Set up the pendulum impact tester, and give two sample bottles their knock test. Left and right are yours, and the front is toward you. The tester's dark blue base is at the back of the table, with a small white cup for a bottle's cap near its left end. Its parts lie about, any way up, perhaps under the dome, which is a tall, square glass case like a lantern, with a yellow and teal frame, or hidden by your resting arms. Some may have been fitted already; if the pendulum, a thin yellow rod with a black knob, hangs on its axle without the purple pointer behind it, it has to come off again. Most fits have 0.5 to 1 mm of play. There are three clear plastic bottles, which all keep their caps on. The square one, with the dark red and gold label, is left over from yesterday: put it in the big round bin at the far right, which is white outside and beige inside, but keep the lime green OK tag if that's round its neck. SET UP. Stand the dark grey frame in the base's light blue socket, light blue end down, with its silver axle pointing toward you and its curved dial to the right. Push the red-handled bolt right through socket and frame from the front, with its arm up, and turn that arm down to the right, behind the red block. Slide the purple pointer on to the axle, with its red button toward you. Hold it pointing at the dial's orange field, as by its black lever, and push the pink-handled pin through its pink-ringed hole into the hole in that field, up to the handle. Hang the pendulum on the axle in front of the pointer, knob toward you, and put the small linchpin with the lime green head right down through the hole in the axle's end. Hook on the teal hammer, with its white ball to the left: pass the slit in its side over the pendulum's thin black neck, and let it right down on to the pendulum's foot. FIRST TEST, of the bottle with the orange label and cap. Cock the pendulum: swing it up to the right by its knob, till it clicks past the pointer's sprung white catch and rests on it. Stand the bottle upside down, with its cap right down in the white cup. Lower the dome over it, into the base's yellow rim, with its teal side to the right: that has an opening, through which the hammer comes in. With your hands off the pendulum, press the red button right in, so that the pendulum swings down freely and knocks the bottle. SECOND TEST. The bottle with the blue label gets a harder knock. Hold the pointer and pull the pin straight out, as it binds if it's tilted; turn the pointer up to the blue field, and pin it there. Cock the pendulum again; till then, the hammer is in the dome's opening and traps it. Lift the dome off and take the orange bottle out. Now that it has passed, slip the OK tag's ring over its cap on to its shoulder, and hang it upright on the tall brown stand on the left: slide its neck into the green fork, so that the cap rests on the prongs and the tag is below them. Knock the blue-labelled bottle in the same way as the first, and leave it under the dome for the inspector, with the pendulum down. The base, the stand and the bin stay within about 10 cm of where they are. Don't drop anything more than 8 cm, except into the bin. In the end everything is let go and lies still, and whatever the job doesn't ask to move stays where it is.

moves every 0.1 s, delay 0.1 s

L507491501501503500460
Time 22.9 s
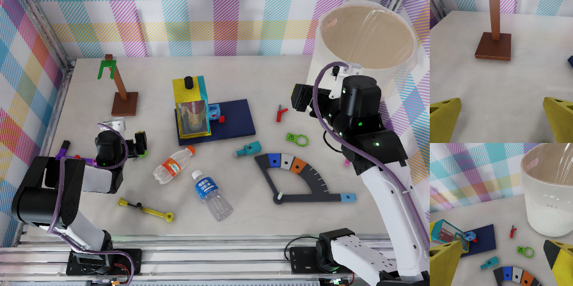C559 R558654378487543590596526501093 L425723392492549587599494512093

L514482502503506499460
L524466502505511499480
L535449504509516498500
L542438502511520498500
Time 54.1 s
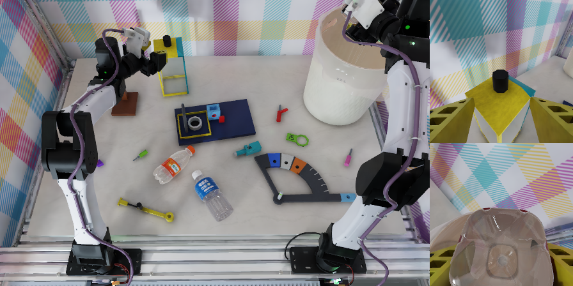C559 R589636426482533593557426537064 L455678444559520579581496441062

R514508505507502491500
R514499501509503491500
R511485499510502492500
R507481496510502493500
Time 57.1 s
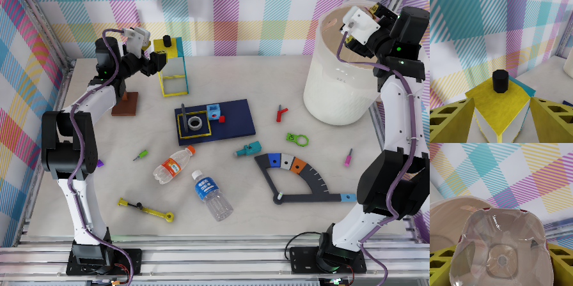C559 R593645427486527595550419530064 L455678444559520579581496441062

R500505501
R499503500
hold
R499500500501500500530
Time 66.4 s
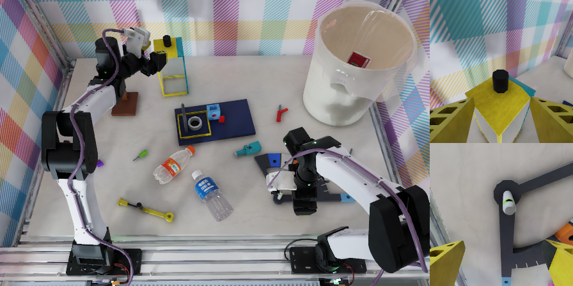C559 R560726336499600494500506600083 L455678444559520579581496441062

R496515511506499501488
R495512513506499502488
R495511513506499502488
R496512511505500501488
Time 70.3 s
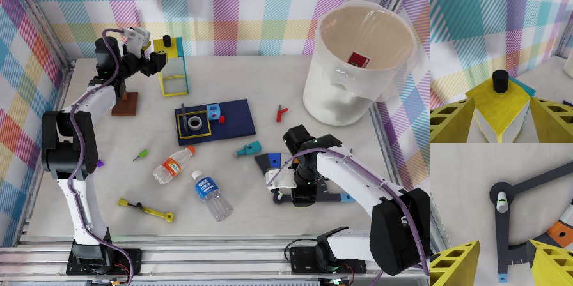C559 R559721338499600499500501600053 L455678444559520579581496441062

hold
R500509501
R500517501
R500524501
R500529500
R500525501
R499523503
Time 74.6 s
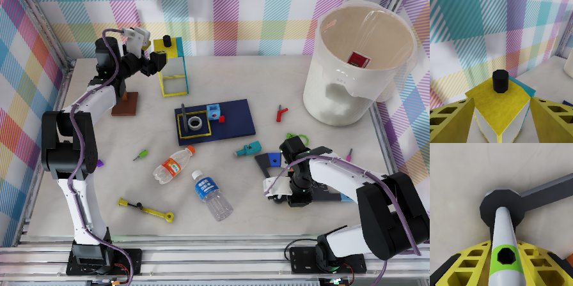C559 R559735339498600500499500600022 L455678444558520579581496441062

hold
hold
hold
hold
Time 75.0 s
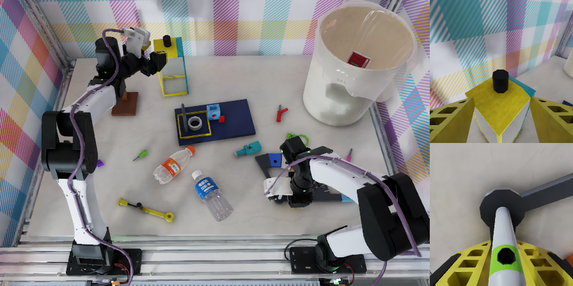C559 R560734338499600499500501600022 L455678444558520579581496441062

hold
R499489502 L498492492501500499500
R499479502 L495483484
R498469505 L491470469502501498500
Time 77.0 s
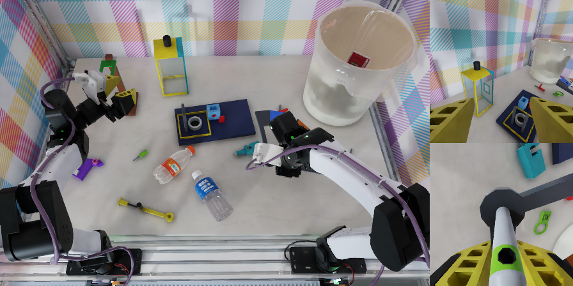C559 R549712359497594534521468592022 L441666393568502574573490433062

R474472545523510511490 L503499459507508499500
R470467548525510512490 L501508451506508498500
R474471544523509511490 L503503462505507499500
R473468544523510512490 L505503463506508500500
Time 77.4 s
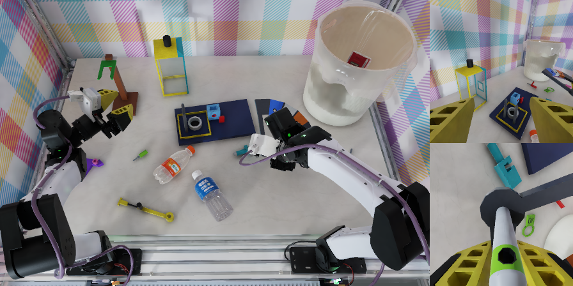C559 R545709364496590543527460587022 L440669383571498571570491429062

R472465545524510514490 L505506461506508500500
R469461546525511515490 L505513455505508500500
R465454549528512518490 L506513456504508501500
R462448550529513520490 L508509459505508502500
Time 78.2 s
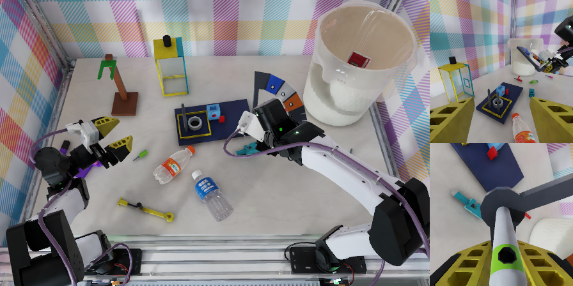C559 R534697376490577564546447571022 L442674366578494563563498422062

R468445538526511523490 L501503494
R467439538527512525490 L500504495
R470445535525511523490 L500504496
R468440535526511525490 L501503497
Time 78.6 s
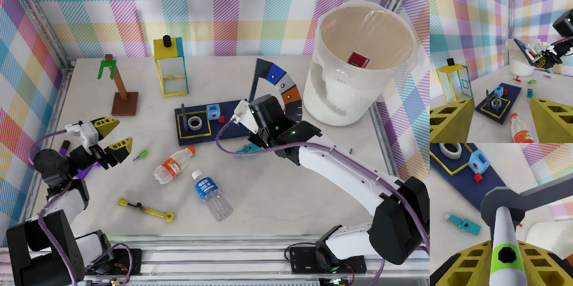C559 R529690381487567573557445561022 L442675365578494562562497421062

R467437534526512528490 L501501498
R464432535528512531490
R469439531525510527490
R470437531525511528490
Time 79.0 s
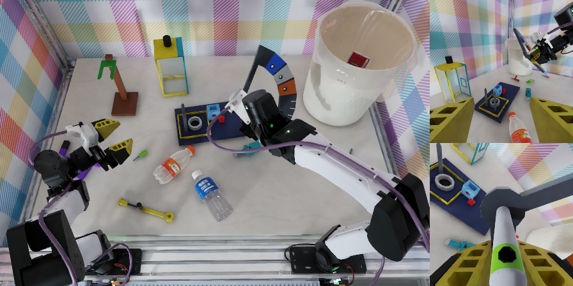C559 R522683385483557581569448551022 L442675364579494562561496421062

R469436532525511531490
R464432534526511534490
R470439528524509530490
R470439529524509531490
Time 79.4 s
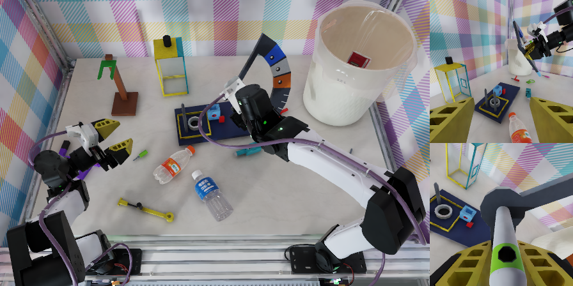C559 R516676391482546587579455541022 L442675364579494562561496421062

R469439531524509533490
R463442539526509537490
R460445542526509539490
R460451544526508540490
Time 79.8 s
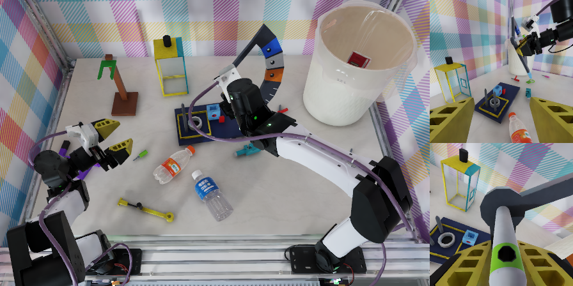C559 R508673399481534592589466531022 L442675364579494562561496421062

R463453541526508539490
R471452532525506535490
R478455525524505533490
R483457520523505530490
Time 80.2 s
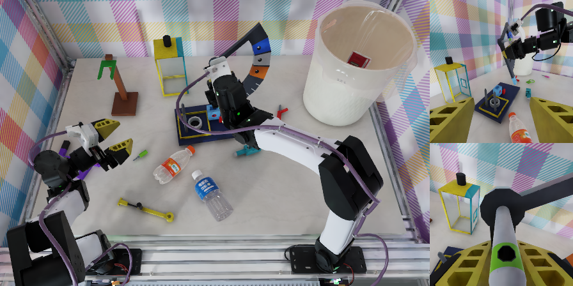C559 R499675409480523595595480525022 L442675364579494562561496421062

R484460518522504529490
R487463516520504526490
R490464511518503522490
R494463508517503520490
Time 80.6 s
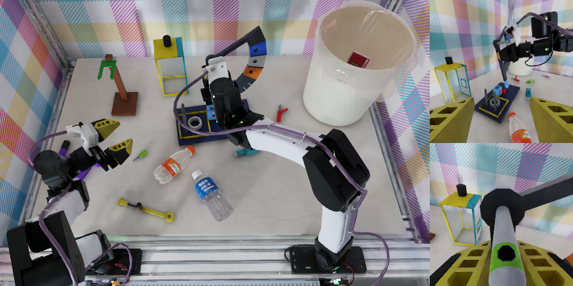C559 R496677413480516597597489522022 L442675364579494562561496421062

R495463506517503519490
R496467505516503517490
R496474504514503516490
R497478503513502515490
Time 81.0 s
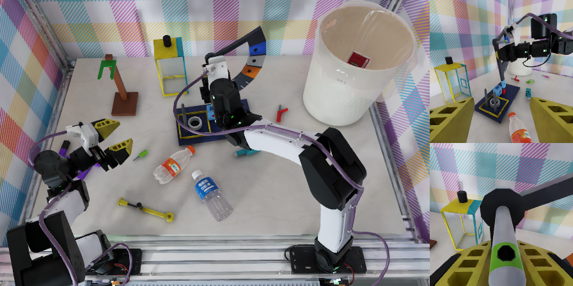C559 R495676414480512597597492521022 L442675364579494562561496421062

R497478503513502514490
R497478502512502513490
R498479501512502513490
R498480501511502512490
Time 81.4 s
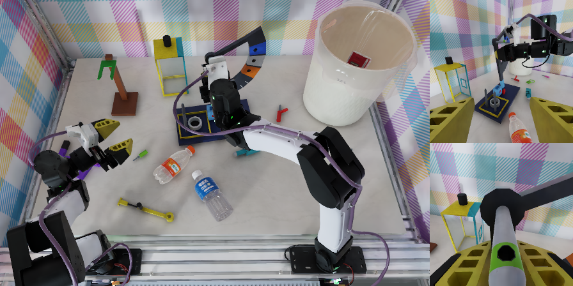C559 R495675415480510598598493520022 L442675364579494562561496421062

R498480501511502512490
R498480501511502512490
R498480501511501512490
R497480501510501511490
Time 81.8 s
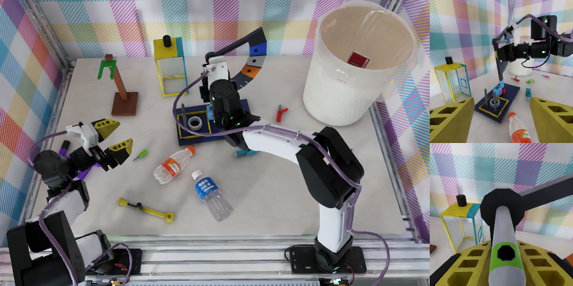C559 R495675415482508598598494518022 L442675364579494562561496421062

R497480501510500511490
R496480501509499510490
R495480500508498509490
R495480500507497509490
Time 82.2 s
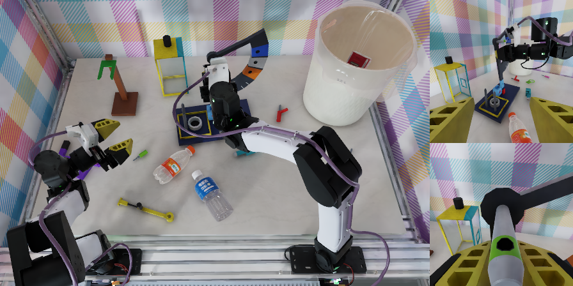C559 R496675416485505599599496516022 L442675364579494562561496421062

R496480499507497508490
R496480499506498507490
R496481499506498506490
R497483499505498505490
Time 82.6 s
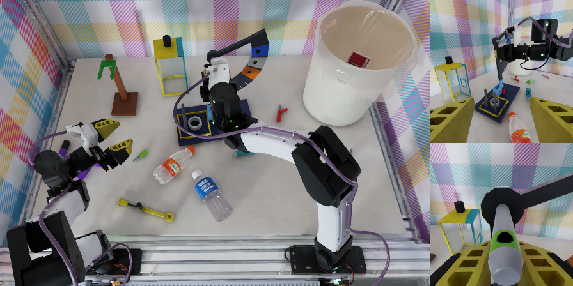C559 R495673416483501599599501517022 L442675364579494562561496421062

R499489499
R500497499
R501501500498501496490
R501502500498501496490
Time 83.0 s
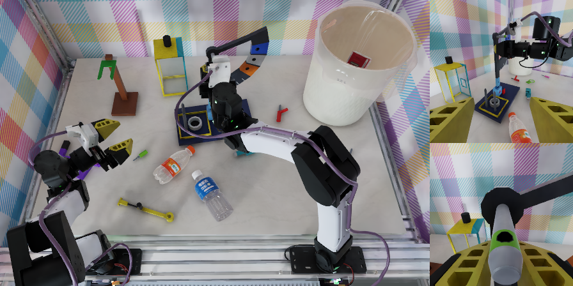C559 R494670416482496598598505518022 L442675364579494562561496421062

R501502500498501496490
R501501500500501496490
R502500501502501497490
R502498501504501498490
R502498502506501500490
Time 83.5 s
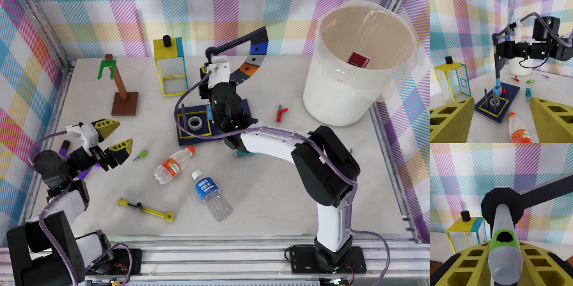C559 R494670416482497598598502519022 L442675364579494562561496421062

R502498502506501501490
R502501501504501501490
R502505501
R502506501
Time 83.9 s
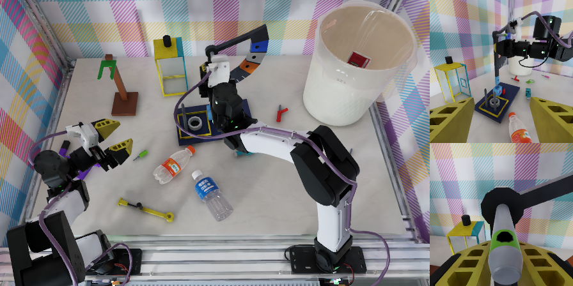C559 R494668416482493598598502519022 L442675364579494562561496421062

R502507502
R502507501
R502508501
R502506501
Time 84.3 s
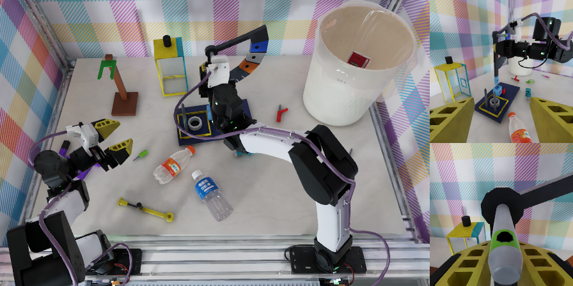C559 R494669416482492598598502518022 L442675364579494562561496421062

R502503501
R502501501
hold
hold
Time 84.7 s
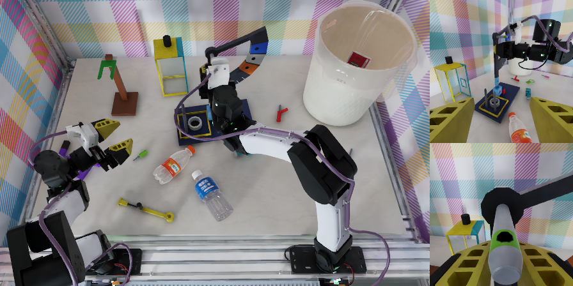C559 R494670416482492598598502518022 L442675364579494562561496421062

R501501500
R502503500
R502505500
R501507500
R500507500
R500507500
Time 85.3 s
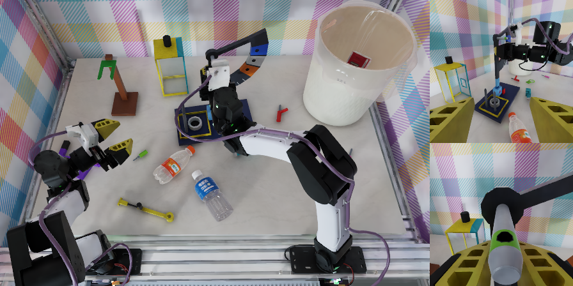C559 R494672415482492598598502518022 L442675364579494562562496421062

R500505500
R500502500
hold
hold
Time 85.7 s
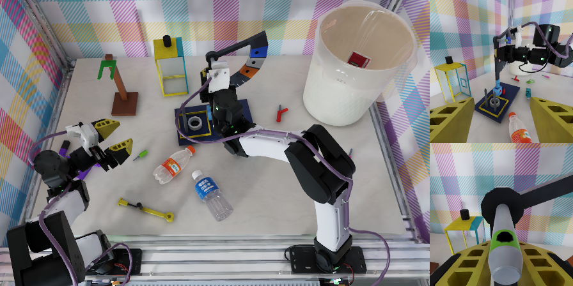C559 R494673415482492598598502518022 L442675364579494562562496421062

hold
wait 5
R500503501
R500506501
R500506501
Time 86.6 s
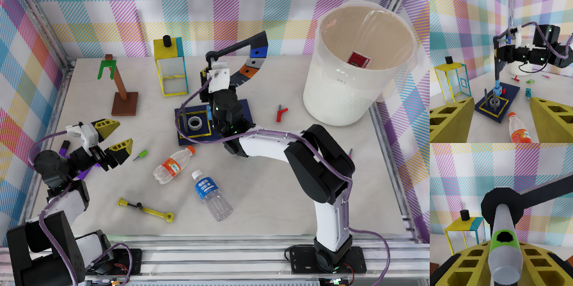C559 R494674416482492598598502519022 L442675364579494562562496421062

R501507500
R502507500
R502506500
R501505501
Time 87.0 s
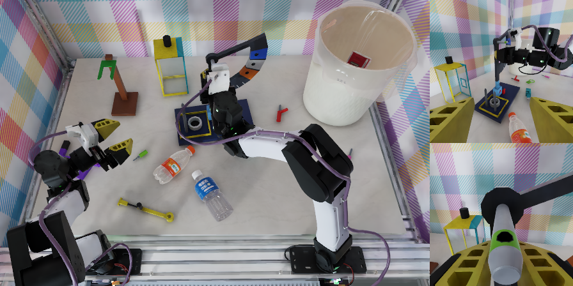C559 R494675415482492598598502518022 L442675364579494562562496421062

R501504501
R501503501
R501502500
hold
hold
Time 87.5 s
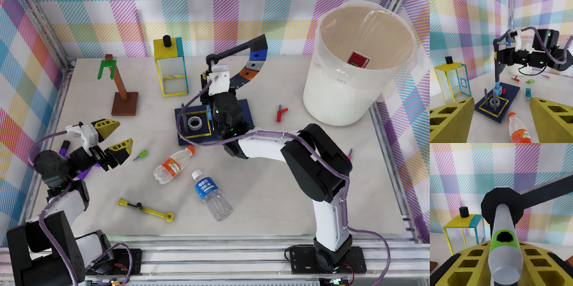C559 R494676415482492598598502518022 L442675364579494562562496421062

hold
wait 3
R501508500
R501514500
R500518500
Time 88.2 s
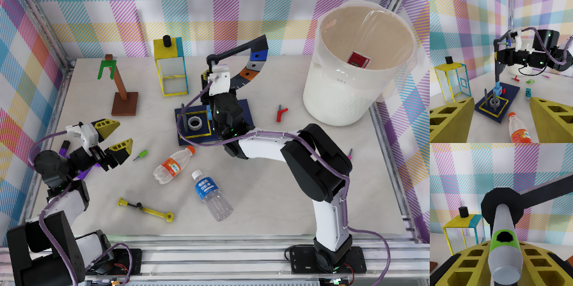C559 R494677415482491598598502518022 L442675364579494562562496421062

R499519500
R499516500
R500509500
R500508500
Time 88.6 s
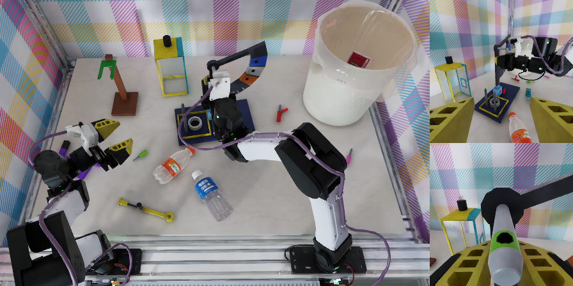C559 R494682415482492598598502518022 L442675364579494562562496421062

R500508500
R499510500
R499511500
R499508500
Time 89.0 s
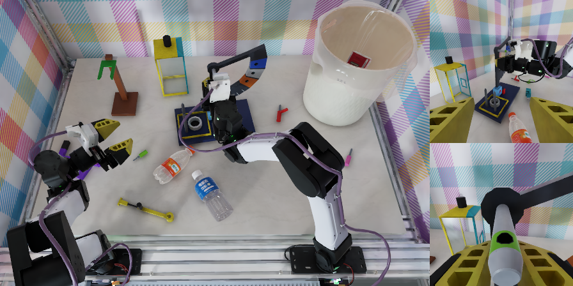C559 R494685415482492598598503518022 L442675364579494562562496421062

R500504500
R500503500
R499503500
R499503500
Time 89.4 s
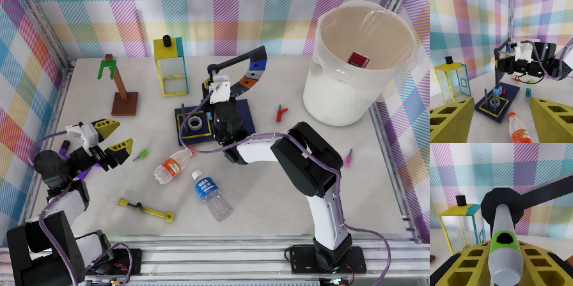C559 R495685415482492598598503518022 L442675364579494562562496421062

R499503500
R499503500
R499503500
R499502500
R499502500
R500502500
R500502500
R499502500
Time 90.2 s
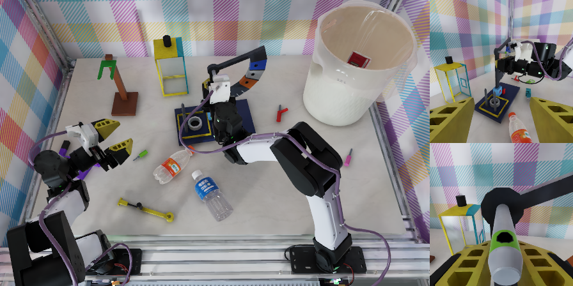C559 R494685415482491598598503518022 L442675364579494562562496421062

R500502500
R500502500500500499540
R500502500500500499540
R500502500500500499530
hold
R500498499
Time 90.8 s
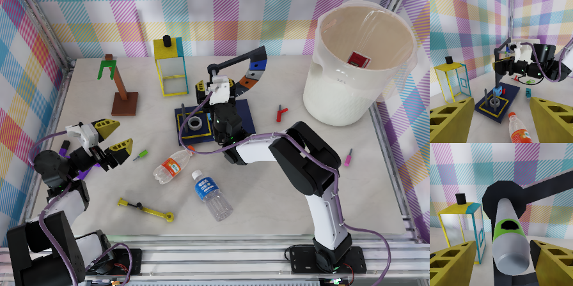C559 R494686416482492598598501518060 L442675364579494562562496421062

R500498499
R500498499
R501498499
hold
R500498500
R500497500
R500496500
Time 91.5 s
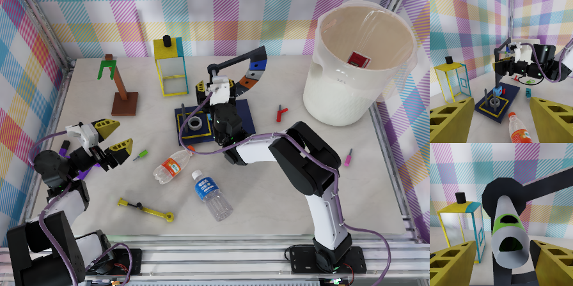C559 R494687415482492598598501518060 L442675364578494562562496421062

R500497500
R500497500
R500497500
R500497500
R500497500
R500497500
R500497500
R500497500
R501498492
R503499484
R506499473
R506495465
R516493467496501501500
R528495472491503500500
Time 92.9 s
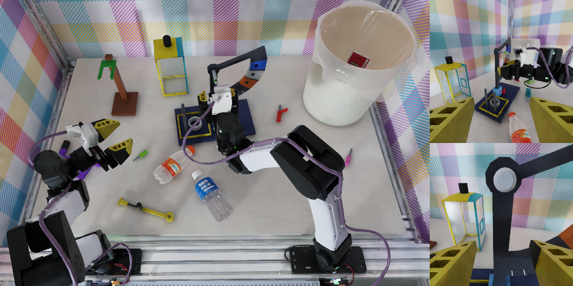C559 R496691406479496598598499521060 L442675364578494562562496421062

R528497484491504500500
R531509490487504498500
R537525494481505496500
R536533495480504494500
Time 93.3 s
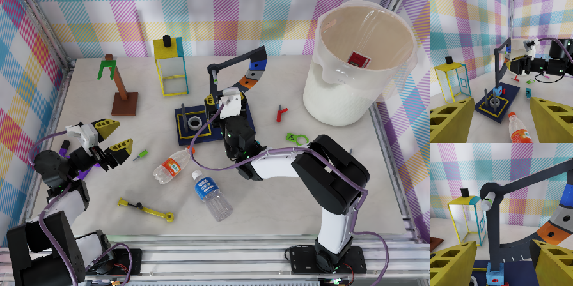C559 R505687401481503598598501519060 L442675364578494562562496421062

R535531491479504495500
R533532486479503496500
R531533483479502496500
R534535481478502497500
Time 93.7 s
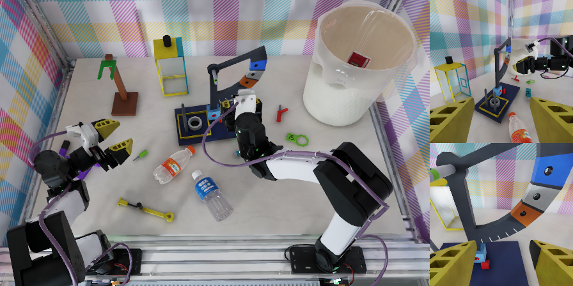C559 R516692399487519597599500513060 L442675364578494562562496421062

R535536478478503497500
R535536476478503497500
R536537475477504498500
R536538474476505498500
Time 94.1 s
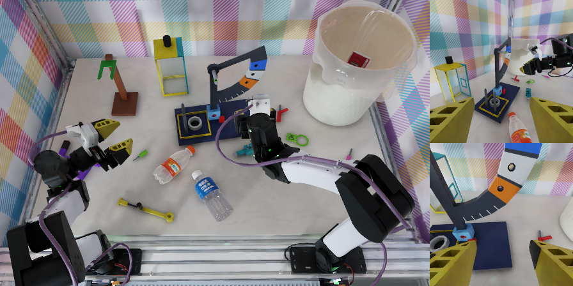C559 R526698393490535593599500511060 L442675364578494562562496421062

R532536476478505498500
R533537476476507498500
R534539477474508499500
R535537483472510499500
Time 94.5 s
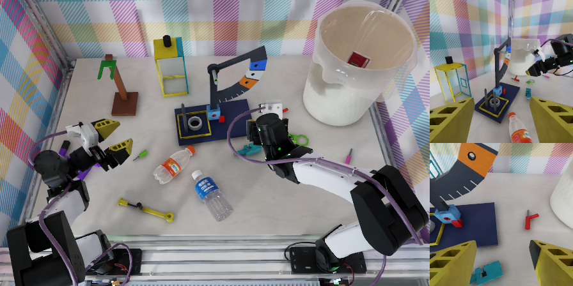C559 R536706388496552585600501504060 L442675364578494562562496421062

R532531490472511500500
R524524506473512502500
R519526517472512502500
R515532521474510502500
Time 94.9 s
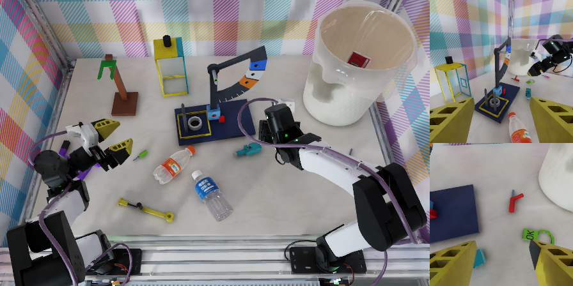C559 R544710392504569572600502492060 L442675364578494562562496421062

R512532516477508502500
R508528511481506501500
R505522509485505501500
R504518506488504501500
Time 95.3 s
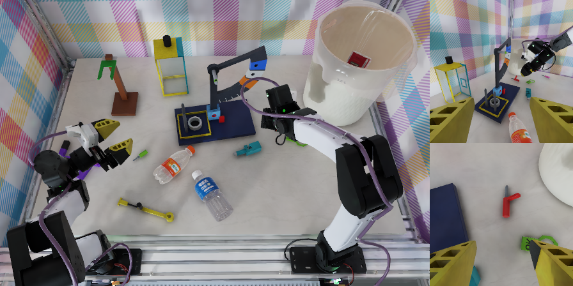C559 R547716400507579560599502485060 L442675364578494562562496421062

R505517503489503501500
R506516502490503500500
R505516502491503500500
R505515502492503500500
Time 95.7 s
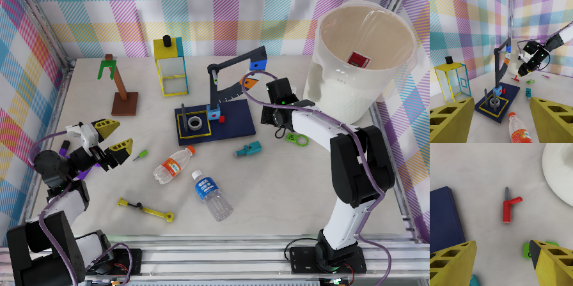C559 R547718403507582557599503483060 L442675364578494562562496421062

R505515501492503500500
R505515501492503500500
R505515502492503500500
R504513499492503499500
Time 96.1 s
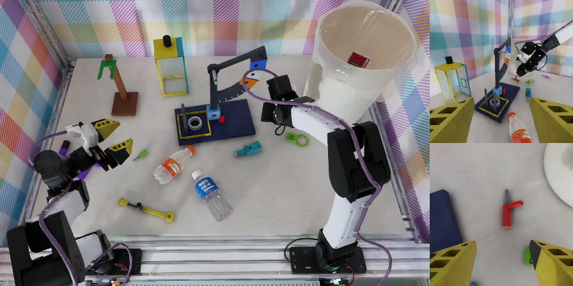C559 R548720406507583556598504482060 L442675364578494562562496421062

R504512496493503499500
R503511494493502499500
R503511494494502499500
R504511494494502499500
